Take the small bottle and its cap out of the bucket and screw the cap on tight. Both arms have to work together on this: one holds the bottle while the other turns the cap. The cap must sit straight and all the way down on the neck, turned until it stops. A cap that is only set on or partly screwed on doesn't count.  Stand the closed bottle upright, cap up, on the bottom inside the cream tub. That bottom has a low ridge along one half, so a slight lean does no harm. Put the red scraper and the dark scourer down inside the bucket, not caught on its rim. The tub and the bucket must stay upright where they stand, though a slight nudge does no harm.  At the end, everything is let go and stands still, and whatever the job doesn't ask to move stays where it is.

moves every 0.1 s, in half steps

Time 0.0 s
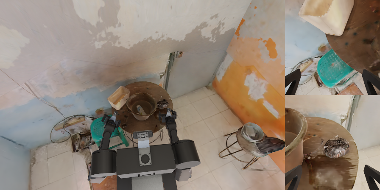C556 R542796405489538592599500512099e568792287 L429799393490565576588542475099e409786285

Re527494508
Re555486517 L496500502
Re572480524 L496500502
Re570478528 L496500502
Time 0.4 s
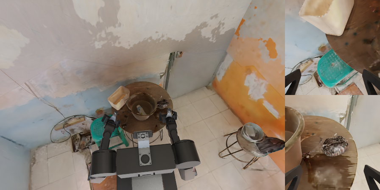C556 R544798405490540591599501510099e576790290 L429799394490565576588542475099e409786285

R494494503e563478534 L496500502
R493488507e561474540
R492492503e568470546
Re574462547
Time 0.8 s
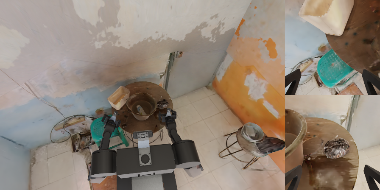C556 R543796406489538592599500511099e586786296 L429799394490565576588542475099e409786285

R502504496e574458551
R500504498e569456556
R502502498e567452560
R508506497e563448560
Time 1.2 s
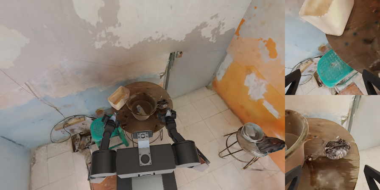C556 R542796406489537592599501512099e595781303 L429799394490565576588542475099e409786285

R509508495e559446563
R507508495e554444567
R506506497e548442569
R510506497e544440570
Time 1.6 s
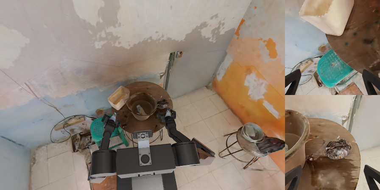C556 R541796406488537592599501512099e604772315 L429799394490565576588542475099e409786285

R512508495e540438572
R512508495e534436573
R512506495e528436573
R514506497e522438570
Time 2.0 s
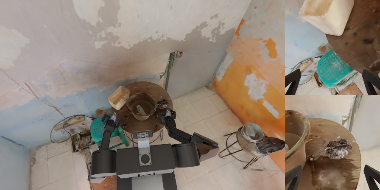C556 R541796406488537592599502513099e608764325 L429799394490565576588542475099e409786285

R514508495
R514508495
R512508495
R510504499
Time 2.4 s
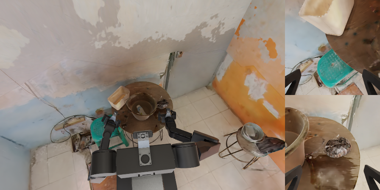C556 R542797405488538592599501512099e609761329 L429799394490565576588542475099e409786285

R510498503
hold
hold
hold
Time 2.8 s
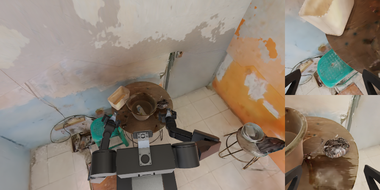C556 R542797405489538592599500512099e610759330 L429799394490565576588542475099e409786285

hold
hold
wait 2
R498498498504498498500 L500488500
R496496498506496499500 L498476500
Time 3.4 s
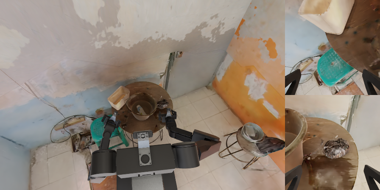C556 R543796406489537592599500512099e610759330 L429800393490566575588542476099e409786285

R494492495512490495460 L500444504502502498460
R493486493519486492460 L499414506504502500460
R499500490511490493473 L495424510508502503474
R497498488515488491493 L513434513504508498494
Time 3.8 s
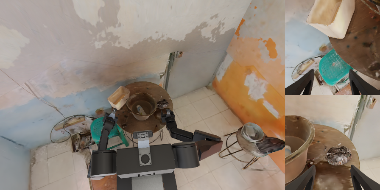C556 R540791405482525595598494520056e612757330 L430790394492568573588539473056e408785290

R491488487523482488500 L531442513494512497500
R495498486521482488500 L548442528494518497500
R499502488519484488500 L567460532493524493500
R501506490515490489500 L558486523492518495500
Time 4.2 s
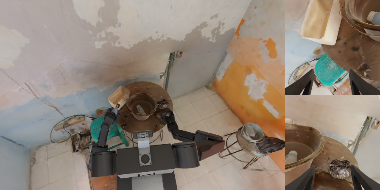C556 R538786404470509595594484531057e614755329 L439782398502572569585535461056e407783302

R499506488515488489500 L562500524489516493500
R495502488517486489500 L574506523483522492500
R503506490515488489500 L570498528487520493500e504482567
R501502492515488489500 L568498530485518493500e500476566
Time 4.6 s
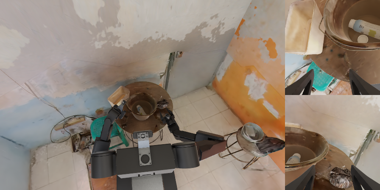C556 R536784402461498592589475537057e615753329 L452782402515579560580526446056e410781313

R499500492517488487500 L566506526482522496500
R499498494517488489500 L556504527486518495500
R498496496519488490500 L568504526485518493500
R498490498521486488500 L576504525483522492500e506462571
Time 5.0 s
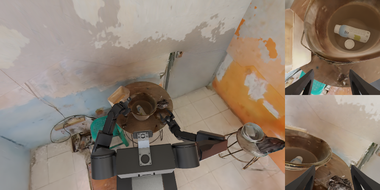C556 R534781400451488587583465542057e616752329 L465782406526584547572515433056e412777325

R498496500517488489500 L570500526485520493500e496454572
R498492498521486490500 L554506527484518503500
R494490495523484488500 L550516527480516500500
R500496500517490489500 L552512521484516497500e509456557
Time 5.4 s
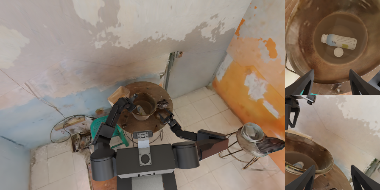C556 R532778398441479578577454545057e617750331 L477783411534588533563504422056e414769338

R498494500519488490500 L555516517482512504500e509450561
R491490493527482486500 L528532519478510520500
R494486495529480487500 L519544518476504524500
R496488498527482486500 L525550510476502526500e531454555
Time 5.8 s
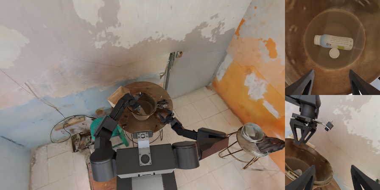C556 R529773396430469564567440544057e617748333 L482789414524595518559500419056e418760349

R496488498527482484500 L526554504477502528500e527438561
R492488495527480486500 L507550509479502532500
R494488499527484486500 L509546509479502530500
R496494502523486488500 L518542506480502524500e548442550
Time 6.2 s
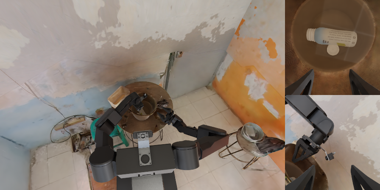C556 R527769394420464548557428540057e617745335 L484797415507600504558499419056e422750359

R498496500517488489500 L512532505486502521500
R502502504509496493500 L499518506493498513500
R502502502509496495500 L504518502493498509500e522470520
R500502500510494495500 L508516503493500511500e528462525
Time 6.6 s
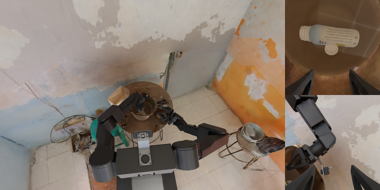C556 R526767393416462538551422537057e617744337 L484803416496600495559499419056e429743364

R498500502511494493500 L505510509495504514500
R496500502509494493500 L514512501493502507500
R498502500507496495500 L510514499493500507500
R498504500509496495500 L510514499493500507500e532466519
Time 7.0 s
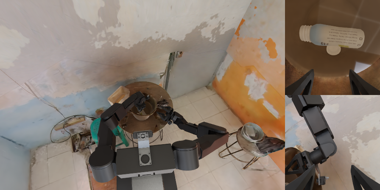C556 R525766392413462532548419534057e617743338 L485806416491599490559497419056e434739367

R498504500509494495500 L510510503493500507500e538458521
R500504504504498496500 L495500512501504514500
R500504504 L504500504
R500508502 L506504497
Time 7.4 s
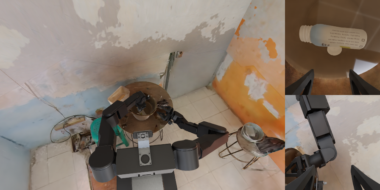C556 R525765392412462530546418533057e617742338 L485807417486598489559500419056e438734370

R500508500 L510502497
R500508502 L510502495
R500508502 L510500497
R500506502 L504500496
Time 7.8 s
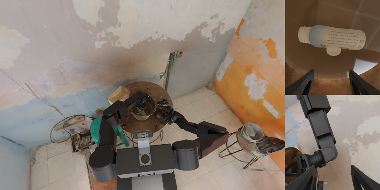C556 R525766393412463530546417532057e617742338 L485807417486598489558500419056e438734370

R500504500 L502500496
L502500498
hold
L500510498
L500520496
L497542494496500500500
L493564489492498501500e536506501
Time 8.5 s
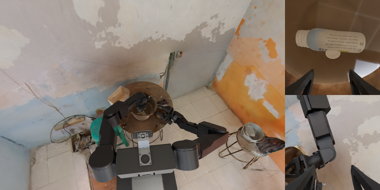C556 R525766393412463530546417532057e617742338 L487811416488599488558497418056e440735369

L485574487490496503500e542510500
L474562494495498510500
L480542498497494506500
L483536492
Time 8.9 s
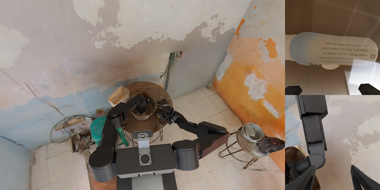C556 R525766393412463530546417532057e617742338 L485820415487598484559495419056e446737369

L485534493
L487532493
L489524493
L492520495
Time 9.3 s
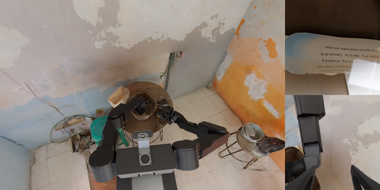C556 R525766393412463530546417532057e617742338 L483825414487598484559495420056e448739368

L492518495e512498501
L493522493e514500499
L486516499
L492510501
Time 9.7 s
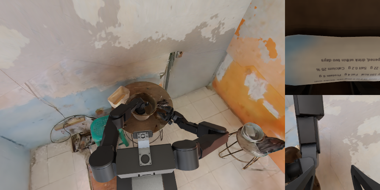C556 R525766393412463530546417532057e617742338 L483828413486598484559495419056e449739368

L494512499
L494514497
L496512496
L496510496
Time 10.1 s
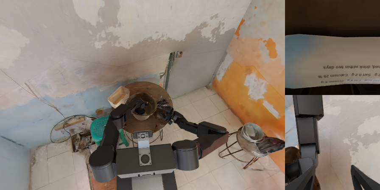C556 R525766393412463530546417532057e617742338 L482829413487598484559495420056e450739368

L496508498500500502460
L496506498500500502460
L496506498500502502460
L496506498500502502461
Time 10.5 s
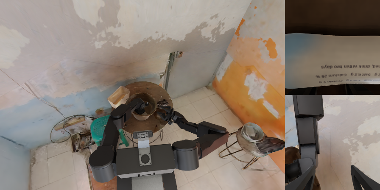C556 R525766393412463530546417532057e617742338 L482829413486598484559495419040e450739368

L496506498500500500461
L496506498500500500461
L496506496
L496506498
L496506496
L496506498
L496506496
L496504498
L496504496
L496504496
L498504496
L496506498
L496506498
L496504496
L496504498
L498498498
L500490498
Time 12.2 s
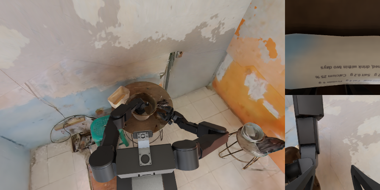C556 R525766393412463530546417532057e617742338 L482829413486598485558495419039e450739368

L504470502
L507450509500500496490
L512428523507502489490
L517412536514504483490
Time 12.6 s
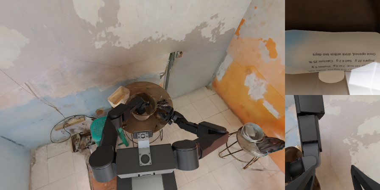C556 R525766393412463530546417532057e617742338 L484825412487598484558495419039e446738369

L513426531511504487490
L516428526512504483490
L522422524516506477490e451454510
L514426523514506479490e453452510
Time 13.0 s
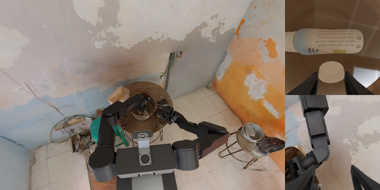C556 R525766393412463530546417532057e617742338 L489812416501600493555494417039e437732370

L500416528518508483490
L509416517518506476490
L503428510516506481490
L499418512518506480490
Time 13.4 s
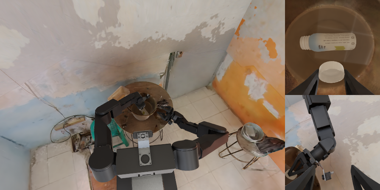C556 R525766393412463530546417532057e617742338 L490802418514599503552495415039e427727370

L505406510520508474490
L495418508518506481490
R494500499504498498500 L490422501518506480490
R490502497506494499500 L501416486521512472490
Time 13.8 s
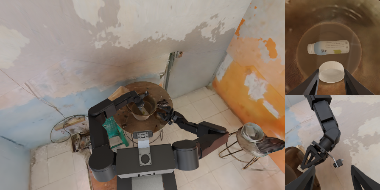C556 R525767392411464528544416531057e616743339 L491790418530594513548497412039e416725367

R480504498512490499500 L493418467519514468490
R468502499520486498500 L488428453517516467490
R460500500524482496500 L491440439515516467490
R458502500529480495500 L494452427513518469490e427528445
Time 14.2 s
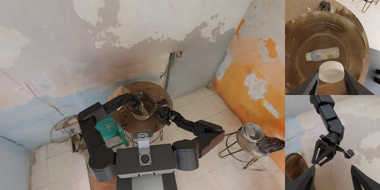C556 R519768390408463511539411524057e612745342 L490778410553583519538497408039e401725359

R475502506516490497500 L494466451508512483490e453522464
R475502506516490497500 L496462453508510479490
R468504497525482494500 L497448447513514471490
R473500508516488495500 L486460459510510483490
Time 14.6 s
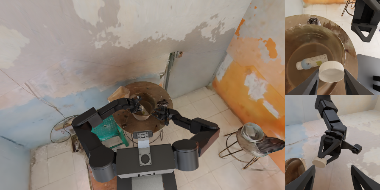C556 R513769389406465497534407515057e607747347 L490773400567572518530496405039e392730351

R467494505514490499500 L484470456508508483490
R464498495518488498500 L497454447512514473490
R470498501514492497500 L488466455510510483490
R462488499508494501500 L483472466507506487490
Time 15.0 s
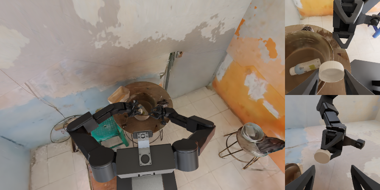C556 R507769388406467487532406508057e602748351 L490769391578560516523497403039e386732345

R462488497508494499500 L495464465510510483490
R462486495506494499500 L491468467507508487490
R464482497 L490478481505504492490
R472484496 L493480489507502495490e487506483
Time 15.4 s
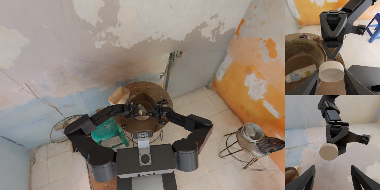C556 R501768388406470485530405506057e600748353 L490766386584553514518498402039e383733341

R475486492 L495482491506502497490e491506487
R475484490 L493482489
R479484492 L490480495504502496490
R484484495 L490482497
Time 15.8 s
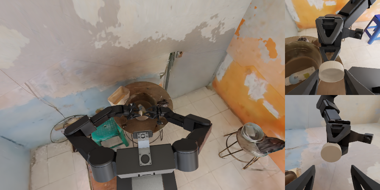C556 R498767388406469485530405506057e598748354 L490765385586550513517498401039e383734340

R482486494 L492488501
R480486494 L492488501
R481486492 L492488501
R487486493 L492488501
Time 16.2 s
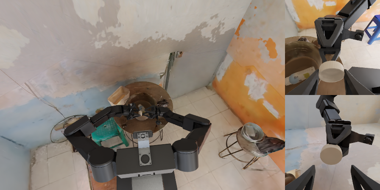C556 R496766387406469485530405506057e597749355 L489764384586550514517498401039e382734339

R492488495 L494488501
R494490495 L498492502
R494490495 L500494500
R494490495 L500496502
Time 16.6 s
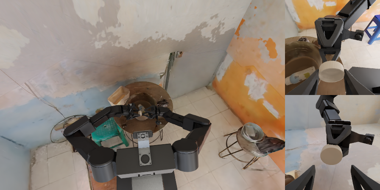C556 R496766387406469485530405506057e597748355 L489764384586550514517499401039e382734339

R496492498 L500496502
R496496500 L498496502
hold
hold
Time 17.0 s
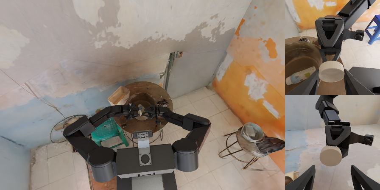C556 R495765387406469484531405506057e597748355 L489763384586550514517499401039e382733339

hold
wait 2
R496500498
R493500493502498500500
R483498488502496500500
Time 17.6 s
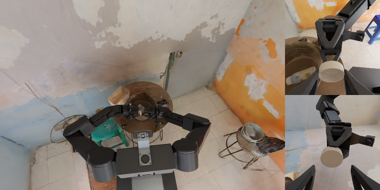C556 R494765386406469483530405505057e596748356 L489763384586550514517499401039e382733339

R477496488500496500500
R481494490
R486494495502498500500
R488498497
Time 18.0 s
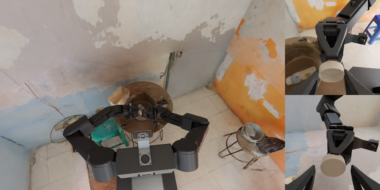C556 R491764385407470481530405505057e595749357 L489763384586550514517499401039e382733339

R486496497
R486496495
R488496495
R490496497
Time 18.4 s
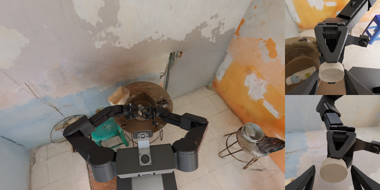C556 R488764384407470481530405505057e594749358 L489763384586550514517499401039e382733339

R494498497
hold
R500500500500498500460
R500500500500498500460
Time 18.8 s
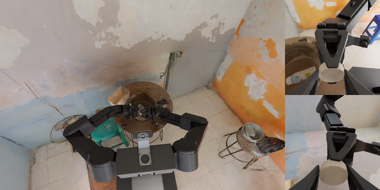C556 R488763384407470481530405505042e593749358 L489763384586550514517499401039e382733339

R500500502498500500460
R500500502498500500461
R500500500500500500461
R500500500500500500461
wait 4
L500500500500500500527
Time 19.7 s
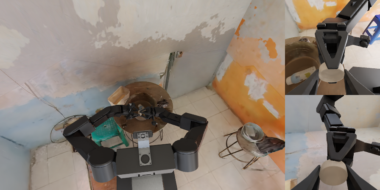C556 R488763384407470481530405505040e593749358 L489763384586550514517499401039e382733339

L502502500500500500527
L500502500500500500524
L502500500500500500505
L502502500
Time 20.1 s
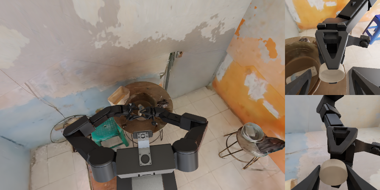C556 R488764383407470480530405505040e593749358 L489763384586550514517499401064e381733339

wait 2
L494496497
L486492497
R510502503 L472486502496496502500
R518506506 L461482507494492503500
R533510511504504496490 L468488523491486505500
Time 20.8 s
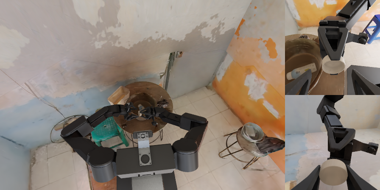C556 R488763383407469479531405505040e594748358 L484762384584552515520496402065e379731337

R545512512509506495490 L481496530486482505500
R553512513521510490490 L496510542481478506500
R545508512529510487490 L508520549477474508500
R537494511531510489490 L521526552475474506500
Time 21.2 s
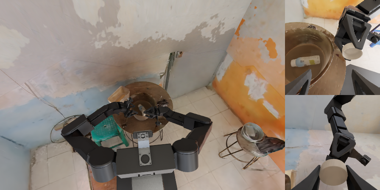C556 R496765384404479480524404488040e599745356 L483764392578559521537484409065e381731340

R531486509535512487490 L526526550475476506500
R532482505537512487490 L519528554475474508500
R532478503537510489490 L517524556475472508500e543518536
R530478503535510489490 L519526554473474508500e547520536
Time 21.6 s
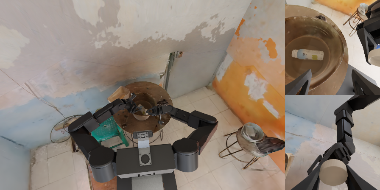C556 R501763386402493484513409461040e605739354 L486769402569568523555471422065e388733346

R530478503537510489490 L523522554476474504500
R530478501537508489490 L519526554475472506500
R530478503537510489490 L517526554473472508500
R528478502537510489490 L519522558475474508500
